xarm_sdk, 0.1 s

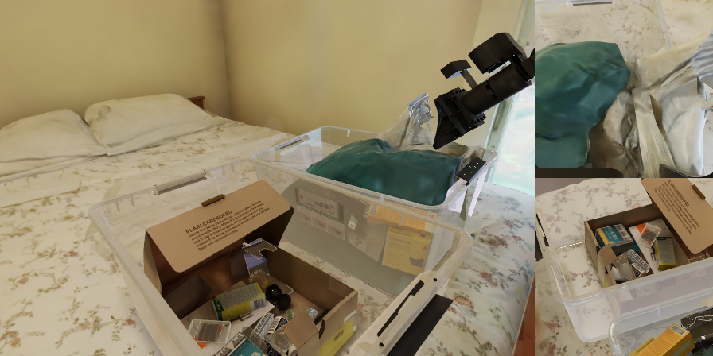R 0 -337 219, 0 -73 -69, -100 1 0, 74. Camera 794 -103 462, -60 -68 -42, -74 68 -3
arm.set_servo_cartesian([-0.2, -336.9, 219.2, -179.8, -46.5, -90.6])
arm.set_gripper_position(845)

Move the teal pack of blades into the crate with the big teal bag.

arm.set_servo_cartesian([6.4, -335.5, 224.0, -179.7, -46.3, -90.8])
